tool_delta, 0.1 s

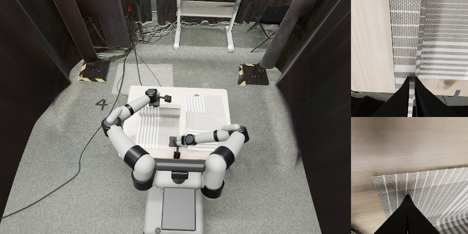R 17 1283 484, -24 93 27, -97 -24 -4, 0. L -111 1123 688, 0 100 2, -2 2 -100, 8. Camera 1299, 2 88 47, 100 -2 0

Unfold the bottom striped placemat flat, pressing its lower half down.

R505497503500502500500 L497493508498501499493
